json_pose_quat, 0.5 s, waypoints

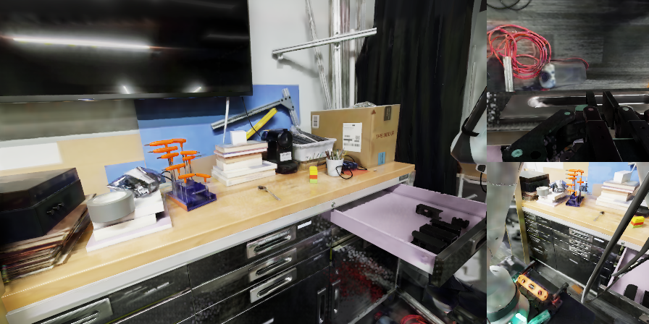R 304 -509 256, 4 3 -100, -7 100 3, 10. Camera 89 383 657, 91 -36 -23, -38 -92 -7
{"arm": {"position": [0.304, -0.509, 0.256], "rotation": [0.020, -0.033, 0.999, 0.015], "gripper": 0.010}}

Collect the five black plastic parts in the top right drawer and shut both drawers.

{"arm": {"position": [0.424, -0.507, 0.256], "rotation": [0.117, -0.024, 0.993, 0.004], "gripper": 0.011}}
